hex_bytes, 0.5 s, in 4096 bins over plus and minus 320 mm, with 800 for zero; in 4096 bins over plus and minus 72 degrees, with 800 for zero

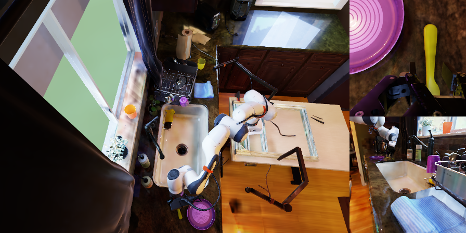R 31 1393 58, 12 89 -44, -96 -2 -29, 43. Camera 1428, 0 89 47, 100 0 0

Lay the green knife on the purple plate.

7F57FF84D8077FE80183B
